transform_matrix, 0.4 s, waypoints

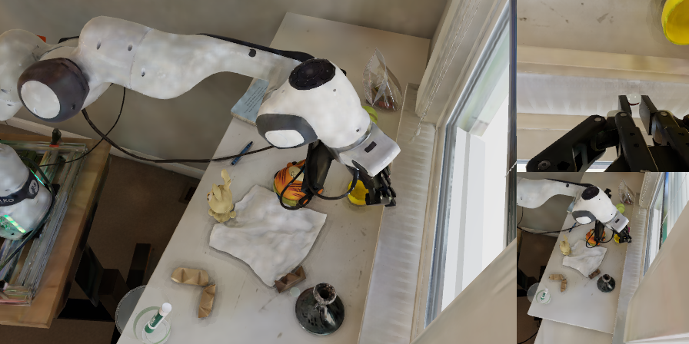R 893 -109 108, 53 -7 -84, 15 99 1, 17. Camera 656 -590 822, -3 60 -80, 100 5 0
matrix: -0.833 0.148 0.533 0.893 0.132 0.989 -0.068 -0.109 -0.537 0.014 -0.843 0.108; gripper: 0.017

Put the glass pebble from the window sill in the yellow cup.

matrix: -0.840 0.155 0.521 0.883 0.135 0.988 -0.077 -0.109 -0.526 0.006 -0.850 0.108; gripper: 0.000
